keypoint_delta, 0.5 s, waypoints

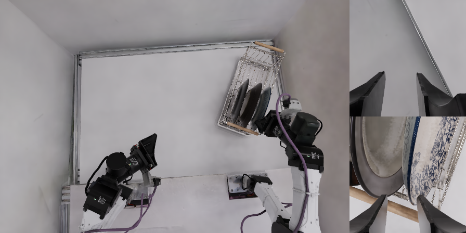R 363 779 112, -15 75 65, 97 25 -7, 31. L -83 707 35, 71 51 49, -41 86 -30, 31. Camera 1031, 0 98 17, 100 0 0

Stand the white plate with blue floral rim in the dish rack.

R491471447497497504506498505 L501499500501497500498506498
